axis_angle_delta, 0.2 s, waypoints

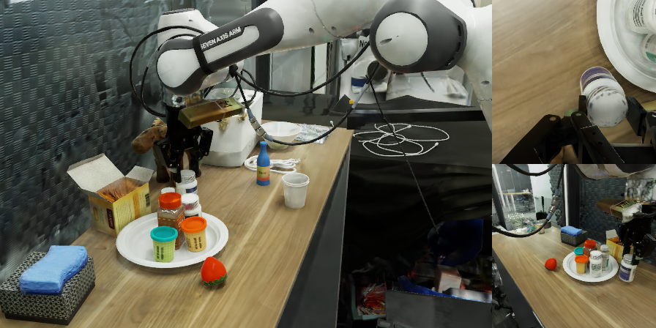R 660 -237 92, 1 -1 -100, 56 83 0, 39. Camera 286 742 569, 22 -89 -40, -97 -24 0

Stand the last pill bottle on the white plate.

position: -0.4 0.6 8.0; rotation: 0.05 0.59 0.81 1.1; gripper: 0.0
